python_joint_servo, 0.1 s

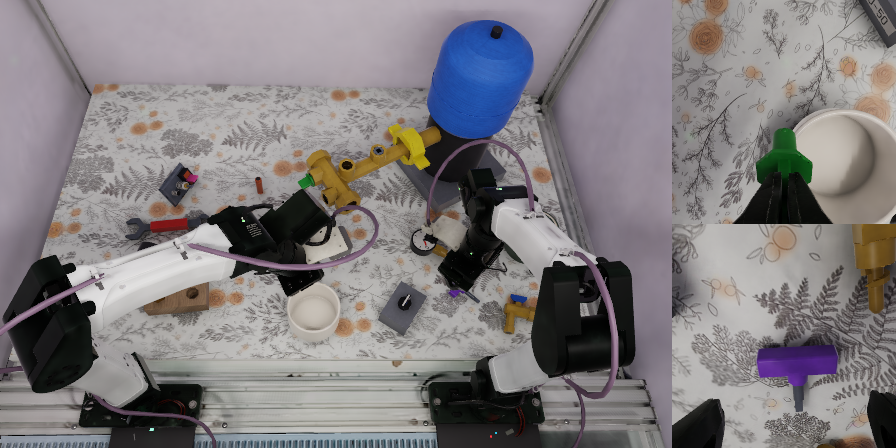R joints 7 85 53 -58 0 -42, 234 -282 69, -1 -1 -100, 74 -67 0, 66. L joints -55 87 67 -45 0 11, 207 12 144, 24 -35 -91, -90 -42 -8, 5. Camera -161 4 956, 49 -4 -87, -1 -100 4
right.servo_j([0.114, 1.488, 0.928, -1.016, 0.003, -0.733])
right.gripper.move(0.066)
left.servo_j([-0.952, 1.521, 1.175, -0.788, 0.002, 0.200])
left.gripper.move(0.005)

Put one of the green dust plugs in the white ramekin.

right.gripper.move(0.068)
left.servo_j([-1.009, 1.674, 1.389, -1.117, -0.027, 0.084])
left.gripper.move(0.000)
